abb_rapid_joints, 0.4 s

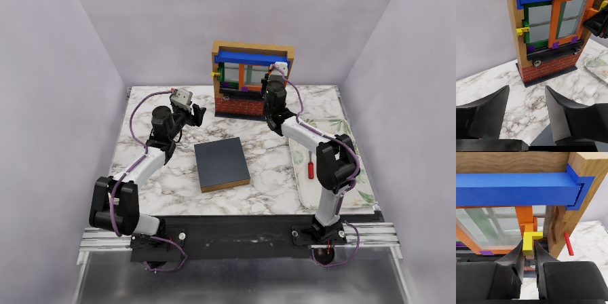R joints 26 109 81 27 33 0, 549 -140 259, 99 -13 -3, -13 -99 1, 12. L joints -14 81 49 31 16 0, 432 152 254, 87 -49 -3, -49 -87 0, 60. Camera -167 47 949, 50 -1 -87, -2 -100 0
T_ROB_R: MoveAbsJ [26.0,109.2,80.8,26.9,33.4,0.4], vmax, fine, tool0;
T_ROB_R: g_MoveTo 11.7;
T_ROB_L: MoveAbsJ [-14.2,81.0,49.1,30.8,15.5,-0.2], vmax, fine, tool0;
T_ROB_L: g_MoveTo 59.6;

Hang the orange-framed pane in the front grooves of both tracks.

T_ROB_R: MoveAbsJ [25.9,110.3,80.3,31.0,32.9,0.5], vmax, fine, tool0;
T_ROB_R: g_MoveTo 0.0;
T_ROB_L: g_MoveTo 60.3;
